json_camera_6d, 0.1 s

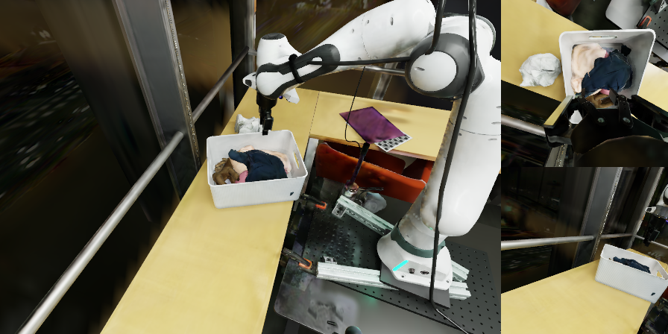R 52 -153 1028, -4 68 73, 13 73 -67, 59. Camera 907, 0 -69 -72
{"arm": {"position": [0.052, -0.153, 1.028], "rotation": [0.991, -0.065, 0.115, 0.126, 0.732, -0.669], "gripper": 0.059}}

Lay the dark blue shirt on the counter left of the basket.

{"arm": {"position": [0.052, -0.146, 1.010], "rotation": [0.992, -0.085, 0.095, 0.127, 0.732, -0.669], "gripper": 0.060}}
